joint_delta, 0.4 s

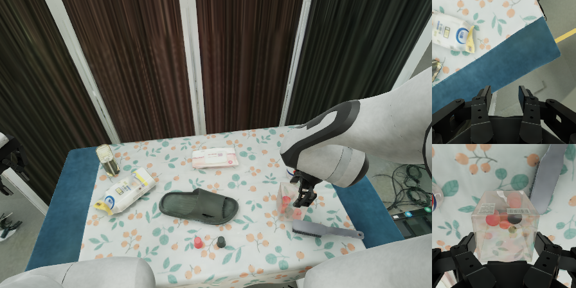R joints 11 -15 -13 -169 23 153 29, 331 -233 110, 3 24 -97, -99 12 0, 77. L joints 6 -28 36 -144 18 119 101, 293 539 277, 0 0 -100, -90 44 0, 40. Camera -125 8 821, 69 0 -72, -3 -100 -3

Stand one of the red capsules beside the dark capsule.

R477461516500456463539460 L500500500500500500500499
